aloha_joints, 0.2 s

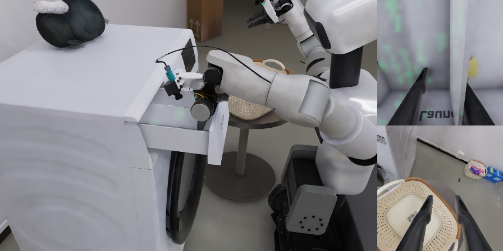R joints -124 -104 73 13 81 36 80, 213 -469 847, 82 -19 -55, 4 -92 38, 27. L joints -132 28 -128 38 -132 14 88, 357 162 783, 17 -1 -99, -13 -99 -1, 32. Camera 324 762 1190, 8 -83 -56, -100 -10 0
[-2.312, 0.483, -2.229, 0.655, -2.311, 0.241, 1.529, 0.78, -2.171, -1.811, 1.268, 0.230, 1.415, 0.624, 1.401, 0.67]

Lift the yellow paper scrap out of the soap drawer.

[-2.311, 0.489, -2.229, 0.639, -2.312, 0.251, 1.516, 0.77, -2.171, -1.811, 1.268, 0.230, 1.415, 0.624, 1.401, 0.68]
